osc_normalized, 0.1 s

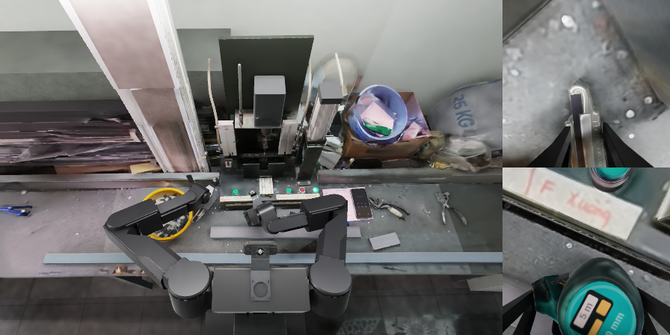R 335 -4 69, 31 17 -93, 43 -90 -2, 84. L 400 228 21, 9 -3 -100, -55 -84 -2, 27. Camera -89 24 1266, 48 0 -88, -1 -100 0

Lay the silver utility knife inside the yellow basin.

[0.012, 0.073, -0.049, 0.017, -0.017, -0.002, 0.14, -0.045, -0.030, 0.061, 0.001, -0.001, 0.066, 1.00]
